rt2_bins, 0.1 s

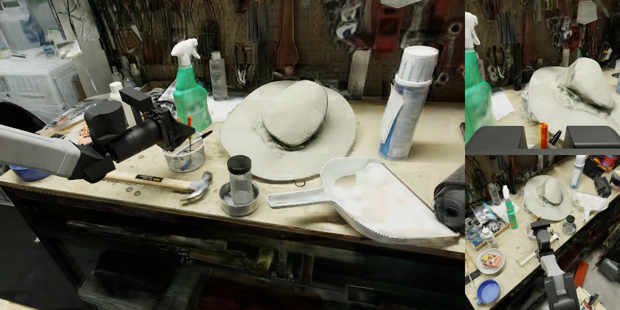R 537 -328 97, 85 -52 1, -52 -85 2, 8. Camera -35 -620 468, 77 25 -58, 26 -96 -8

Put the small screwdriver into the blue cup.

0 128 128 130 128 127 128 255
